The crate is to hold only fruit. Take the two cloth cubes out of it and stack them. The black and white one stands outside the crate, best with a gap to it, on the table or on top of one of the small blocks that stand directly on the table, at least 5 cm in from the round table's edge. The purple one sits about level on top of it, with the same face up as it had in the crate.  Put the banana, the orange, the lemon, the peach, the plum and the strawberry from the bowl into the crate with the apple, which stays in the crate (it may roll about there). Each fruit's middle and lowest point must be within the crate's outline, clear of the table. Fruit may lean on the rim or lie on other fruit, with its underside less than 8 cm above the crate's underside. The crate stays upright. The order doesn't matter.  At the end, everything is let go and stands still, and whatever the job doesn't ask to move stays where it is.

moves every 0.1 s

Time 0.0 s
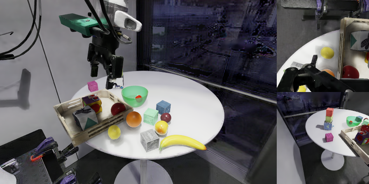C528 R471548351477597495433488573088e382455301

R492511507500500498500
R484521514501500496500
R477531521501501495500
R478525518501502495500
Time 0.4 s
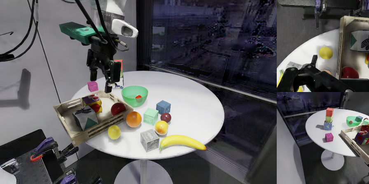C528 R468554355479598494432489572088e382455301

R475524519502502494500
R474524519503503494500
R471527522504503493500
R476520517503503494500
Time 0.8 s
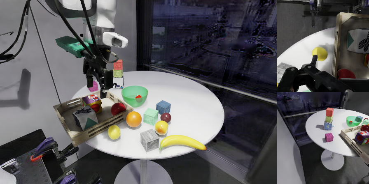C528 R462562360483598494431492572088e380456300

R475521518503503494500
R474523519504503494500
R472527522504503493500
R476521517503503495500
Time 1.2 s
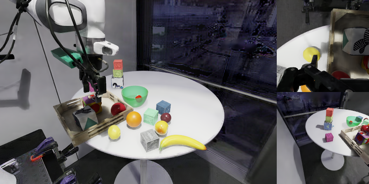C528 R456570365488599495431495572088e378456300

R475522518503503494500
R475523519504503494500
R474525521504503494500
R477520517503503495500
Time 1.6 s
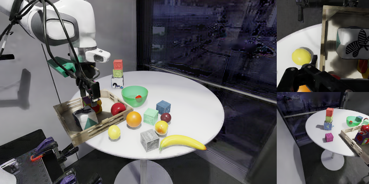C528 R450578371493600497431498573088e377456300

R479518515503503495500
R483515514503503496500
R485514513503503496500
R486513512503503497500
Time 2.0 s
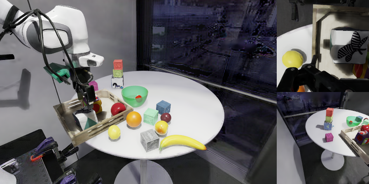C528 R445583374497600498432499573088e377456301

R488512511502503498500
R490510510502503498500
R491509510502502499500
R492508509502502499500
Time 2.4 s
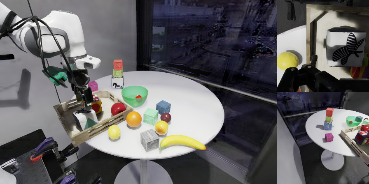C528 R443586376499600499432500573088e377456302

R492508509502502499500
R492508509502503499500
R494506508501503499500
R495504506
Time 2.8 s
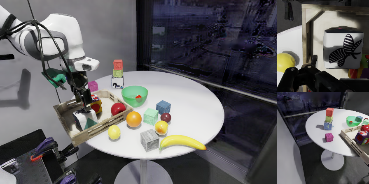C528 R441588377500600499432501574088e377456303

R497502505
R498501505
R498501504
R498501504
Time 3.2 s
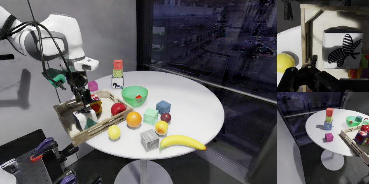C528 R441588377500600499433501574088e378456303

R498501504
R498501503
R498501502
R499500500
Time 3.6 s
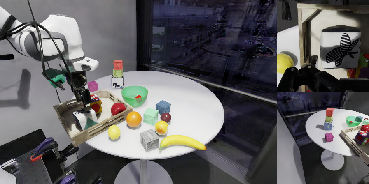C528 R441588378500600500434500575088e378456303

hold
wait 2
R500508500
R500516500
R500516500
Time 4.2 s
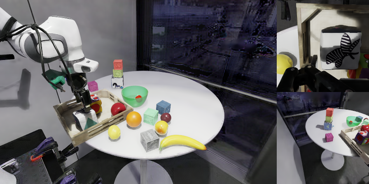C528 R441590378500600500434500575088e379455304

R500519500
R500518501
R500518501
R500513501
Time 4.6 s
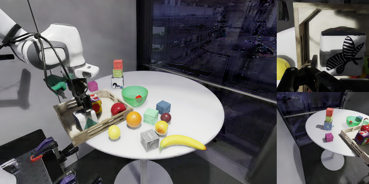C528 R440595378500600500434500575088e382455308

R500512501
R501510501
R501510501
R500511500
